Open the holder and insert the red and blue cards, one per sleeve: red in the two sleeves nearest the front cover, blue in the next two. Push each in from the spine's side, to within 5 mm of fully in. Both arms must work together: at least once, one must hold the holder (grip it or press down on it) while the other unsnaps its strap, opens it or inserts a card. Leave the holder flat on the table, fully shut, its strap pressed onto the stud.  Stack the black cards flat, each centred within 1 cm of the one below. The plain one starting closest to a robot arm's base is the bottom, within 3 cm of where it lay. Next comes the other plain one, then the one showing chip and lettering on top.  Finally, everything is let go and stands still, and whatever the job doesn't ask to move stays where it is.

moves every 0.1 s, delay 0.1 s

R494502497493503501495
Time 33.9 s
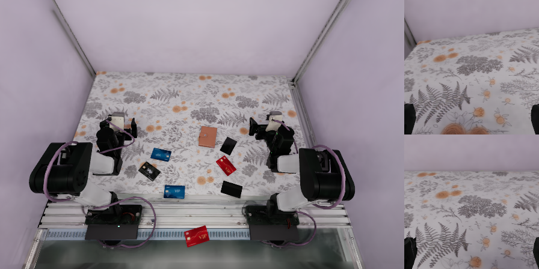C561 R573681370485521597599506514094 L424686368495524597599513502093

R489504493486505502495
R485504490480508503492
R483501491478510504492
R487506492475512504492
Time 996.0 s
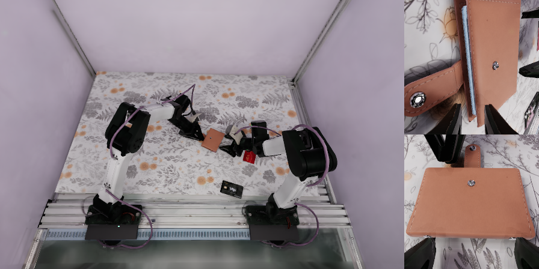C561 R533707354424555534542502591064 L509706356570566472555425463020

R500505499
R500502501
hold
hold
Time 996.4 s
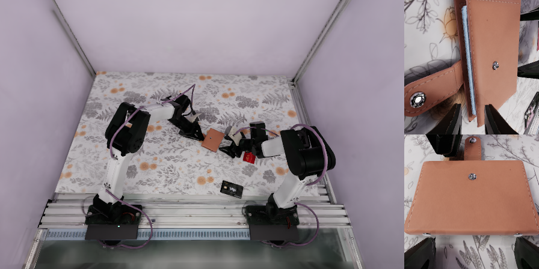C561 R533709354425556535543502590064 L509706356570566472555425463020

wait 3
L503500500
L506501499
L506501499
L505501500
L504501499
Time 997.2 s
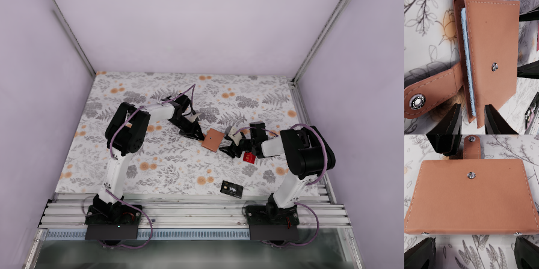C561 R533709354425557535544503590064 L509706357570565472555425462020

L506501498
L508501497
L509501496
L507501497
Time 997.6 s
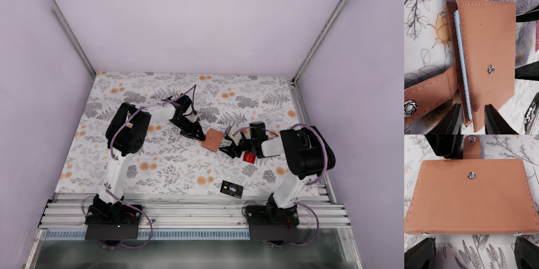C561 R533709354425557535544503590064 L511706356571565472554425461020

L504502499
L501502500
hold
hold
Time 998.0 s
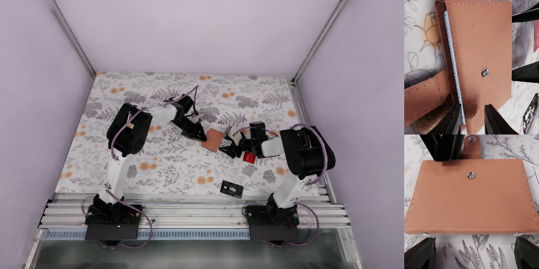C561 R533709354425557535544503590064 L512706355571565472554425461020

hold
hold
hold
hold
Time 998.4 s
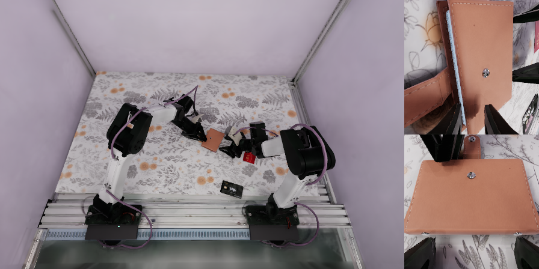C561 R533709354425557535544503590064 L512706355571565472554425462020

hold
L500498500
L501495500
L501491500
L501489500
L501489500
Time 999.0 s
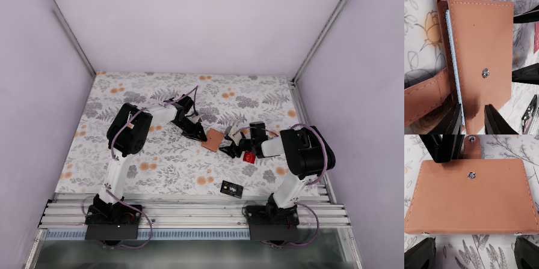C561 R533709354425557535544503590064 L512706355571565472555425463020

L500489501
L501485501500500499500
L501480501
L503476501500500497500
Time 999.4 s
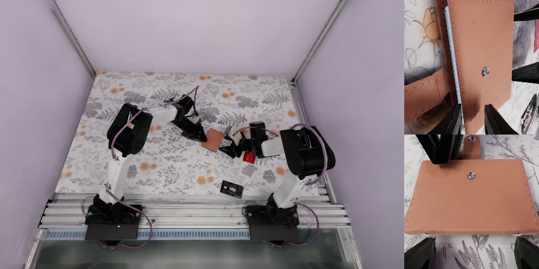C561 R533709354425557535544503590064 L512706355570565471555425464020

L504471501500501496500
L505471502501501496500
L505472503501501496500
L505474503502501495500
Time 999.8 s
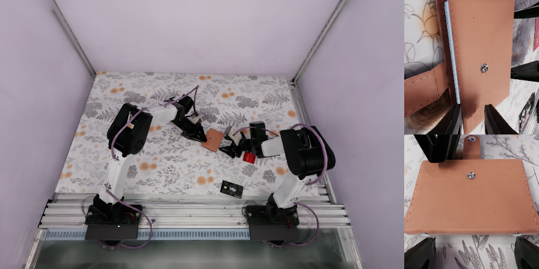C561 R533709354425557535544503590064 L512706354570565470556425465020

L504475502502501495500
L505475502502501495500
L505475502502500495500
L504476503502500496500
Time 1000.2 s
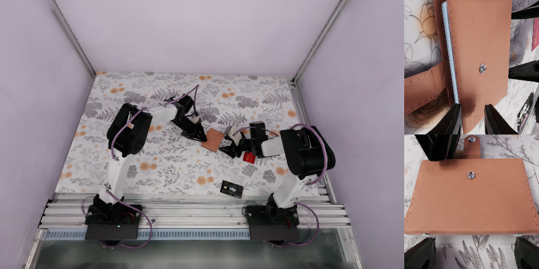C561 R533709354425557535544503590064 L512705354570565470555424465020

L504480503502500496500
L502489502
hold
L498506499
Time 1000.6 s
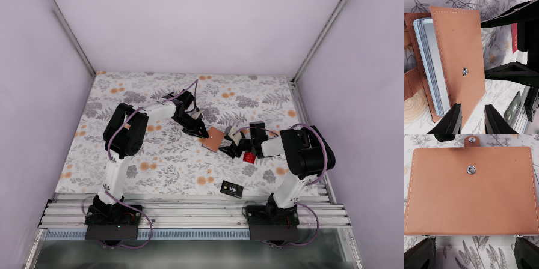C561 R533709354425557535544503590064 L514698355573562472551423463020

L498507499
L498507499
L498507500
L498507499
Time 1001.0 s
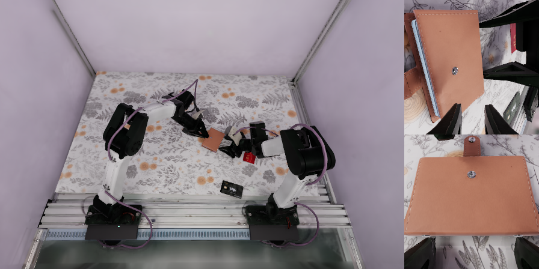C561 R533709354425557535544503590064 L514697355573562472551423463020

L498506500
L499506499
L499506499
L499506499
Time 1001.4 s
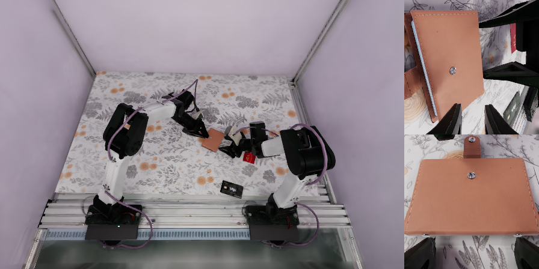C561 R533709354425557535544503590064 L514697355573562472551423463020

L498506499
L498506499
L499506499
L499505500
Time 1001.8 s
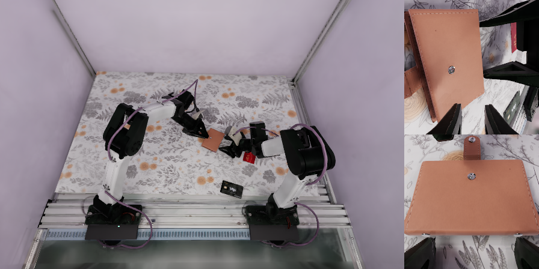C561 R533709354425557535544503590064 L514698355573562471551423463020

L500504500
L499504501
L500503500
L500502501
hold
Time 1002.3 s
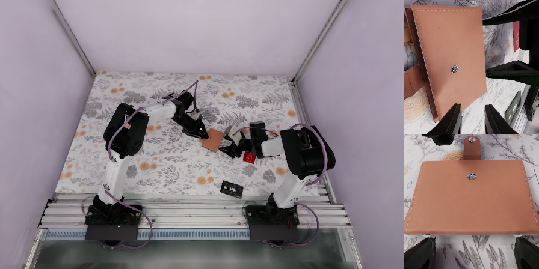C561 R533709354425557535544503590064 L513699355573562471552422464020

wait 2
L493503504501500502500
L488506507502500503500
L484508508502500504500
L485506508502500503500
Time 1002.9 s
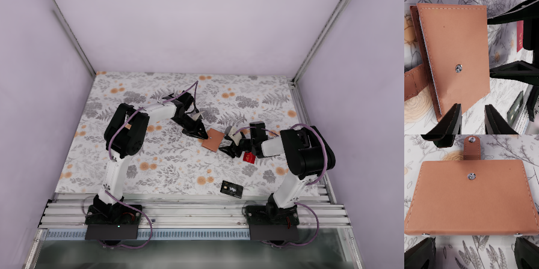C561 R533709354425557535544503590064 L513700355572563471553423464020

L488506507
L493506504
L496507502
L497509501
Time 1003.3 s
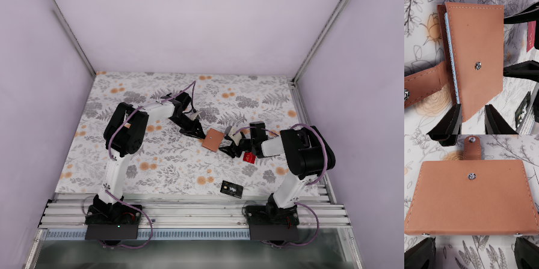C561 R533709354425557535544503590064 L510702356571565472555425464020

L497510502
L497511502
L498508503
L498504503
